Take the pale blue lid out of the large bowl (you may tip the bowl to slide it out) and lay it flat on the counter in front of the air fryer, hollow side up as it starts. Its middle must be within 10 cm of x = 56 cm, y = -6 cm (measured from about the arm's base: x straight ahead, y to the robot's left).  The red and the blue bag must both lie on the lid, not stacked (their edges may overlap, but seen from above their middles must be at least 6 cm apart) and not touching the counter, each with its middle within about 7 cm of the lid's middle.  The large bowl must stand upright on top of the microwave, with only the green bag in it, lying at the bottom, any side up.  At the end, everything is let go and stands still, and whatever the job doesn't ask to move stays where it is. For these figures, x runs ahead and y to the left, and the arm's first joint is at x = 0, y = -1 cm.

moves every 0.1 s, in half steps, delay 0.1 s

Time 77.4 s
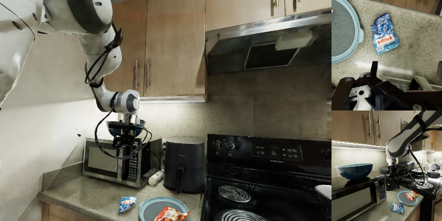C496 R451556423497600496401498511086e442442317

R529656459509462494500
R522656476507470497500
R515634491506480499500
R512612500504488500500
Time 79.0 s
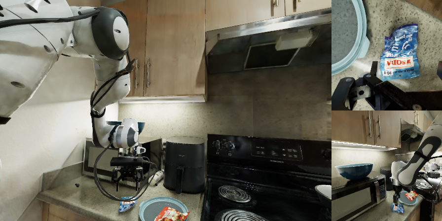C496 R456590417502600500401502490086e449449328

R500496496
R501496498
hold
hold
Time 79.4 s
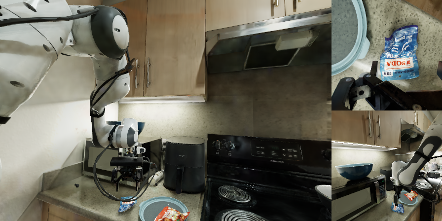C496 R456590417502600500401502489086e449449327

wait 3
R502522497
R504544493500502500500
R505564492500504500500
R504580493
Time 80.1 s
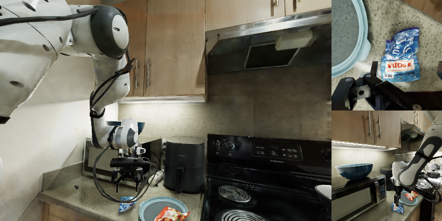C496 R457592415503600500401503489086e449450329

R500582500499506502500
R497576505501508503500
R496564510501508503500
R497554512500506500500
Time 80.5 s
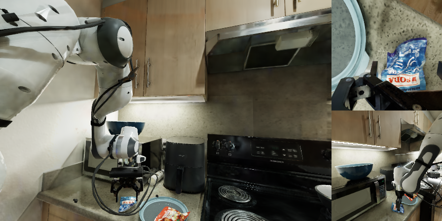C496 R458602413502600500401502489086e451453333

R498546515500506500500
R498542518500506500500
R498532518500506500500
R500526519500506500500
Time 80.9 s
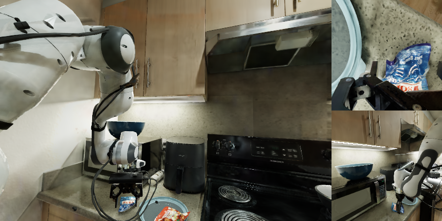C496 R457607413502600499401502488086e451456335

R500520519500508500460
R500516519500508500460
R499514516500508500460
R499514516500506500460
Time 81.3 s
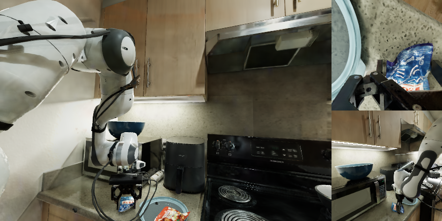C496 R457607413502600500401502489070e452456336

R499516513500504500460
R498514511500504500460
R499514509499502502460
R497514508
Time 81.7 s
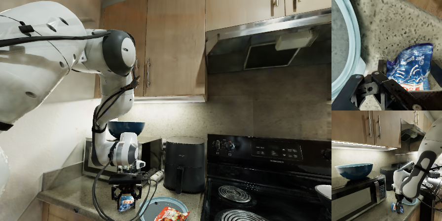C496 R458607414503600500400503491070e452457336

R498514506
R498514506
R498514506
R498514506
R498514506
R498514506
R498514506
R498514506
R498514506
R498514506
R498514506
R498514506
R498514506
R498514506
R498514506
R498514506
R501488506
R505462503
R530434498499516502490
R551410487498532503490
R575418479498552503490
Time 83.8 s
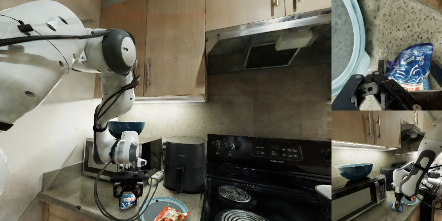C496 R460604416503600501400503495070e452456335

R587438472498566503490
R592464468497574505490
R590484470498578506490
R583494475498574506490
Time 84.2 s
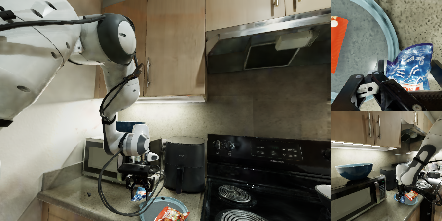C496 R476597414503600501405503531070e454453331

R573498478498568506490
R556512483497552508490
R542526486497538508490
R524536489497524508490
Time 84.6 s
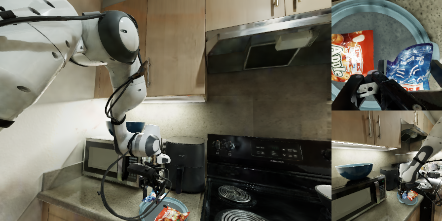C496 R488598412503600500418502557070e456454331

R513542491498514506490
R504538498500508504490
R499532502501506506490
R498518503501504506490
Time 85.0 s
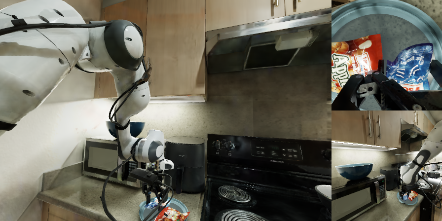C496 R490604410502600499420502560070e458457333

R498508503
R496502502502504504515
R496500500502504504515
R496498500502504504515
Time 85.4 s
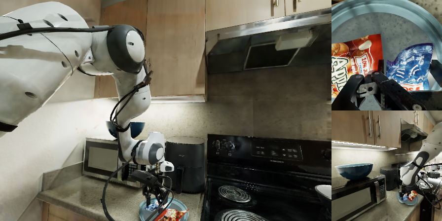C496 R490605411502600499420502560076e459458334

R496498500502502504508
R497498498
R497498498
R497498498
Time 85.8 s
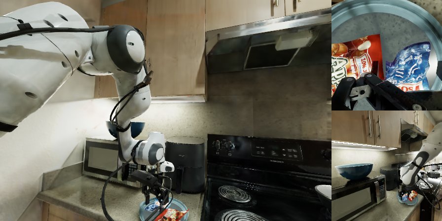C496 R490605411501600499422501562084e459458334

R495498497
R495498497
R498498496
R498498496
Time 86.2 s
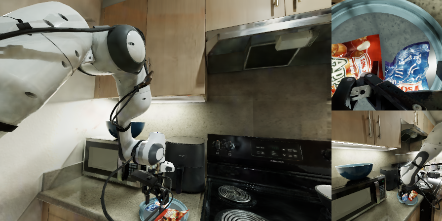C496 R490605411500600500421500562084e459458334

R499498497
hold
hold
hold
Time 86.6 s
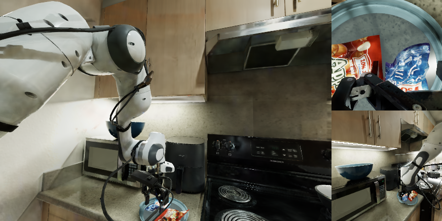C496 R490605411500600500421500561084e459458334

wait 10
R500480500
R500460500
R500432500497500501505
R498410499497500501505
R498378499
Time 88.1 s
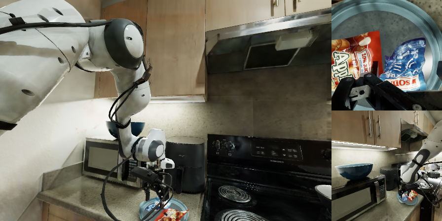C496 R490598412500600501421500561089e457454330

R500352500
R501344498
R501342498
R501370498
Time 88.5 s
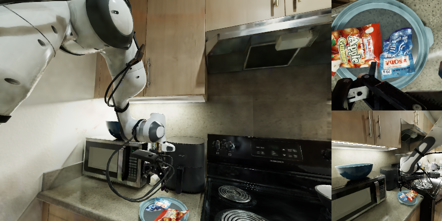C496 R491577413501600501421500562089e452446321

R502396501
R502440501
R503474502
R502496504
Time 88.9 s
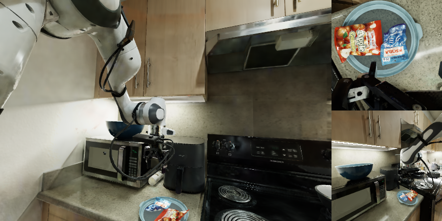C496 R490564413501600501421500561089e448442315

R502504504
R504504505
R504504505
R505502508
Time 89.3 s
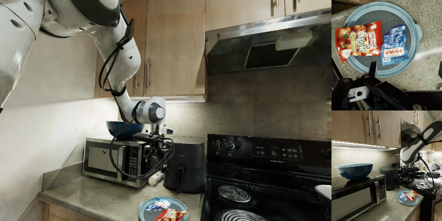C496 R490563412501600500421500561089e448442315

R505502508
R504504509
R503504507
R501502503
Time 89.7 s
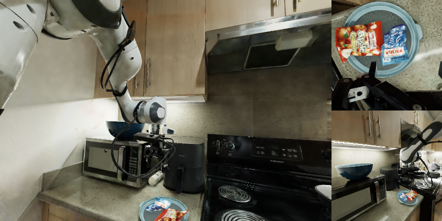C496 R491563413500600500421500561089e449442315

hold
hold
hold
hold
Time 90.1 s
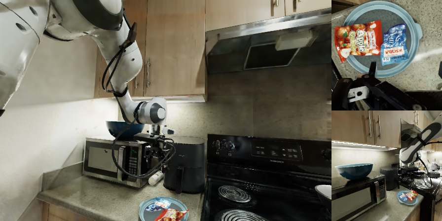C496 R491564413500600500421500561089e449443316

hold
hold
hold
hold
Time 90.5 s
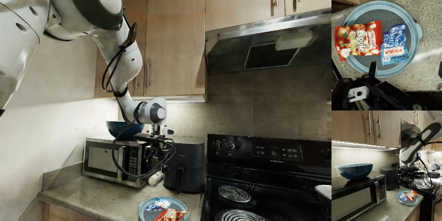C496 R491564413500600500421500561089e449443316

hold
hold
hold
hold
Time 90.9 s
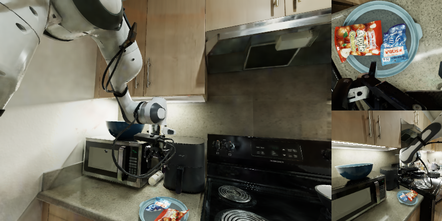C496 R491564413500600500421500561089e449443316

hold
hold
hold
hold
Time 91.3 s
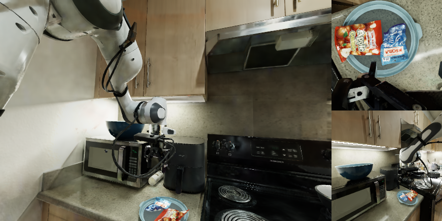C496 R491564413500600500421500561089e449443316

done
